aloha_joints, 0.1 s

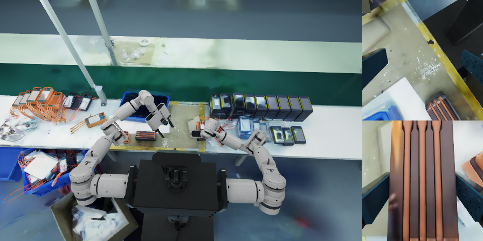R joints -39 84 26 -90 22 92 62, 485 -142 71, 50 2 -87, 4 -100 0, 67. L joints -148 -92 147 -63 -73 91 69, 439 92 161, -28 -41 -87, -83 55 1, 94. Camera -181 -25 1349, 51 2 -86, 4 -100 0
[-2.579, -1.612, 2.565, -1.101, -1.283, 1.587, 1.204, 1.00, -0.687, 1.466, 0.452, -1.565, 0.380, 1.610, 1.082, 0.71]

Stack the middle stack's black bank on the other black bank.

[-2.579, -1.612, 2.565, -1.101, -1.283, 1.587, 1.204, 1.00, -0.677, 1.479, 0.444, -1.550, 0.405, 1.590, 1.025, 0.28]
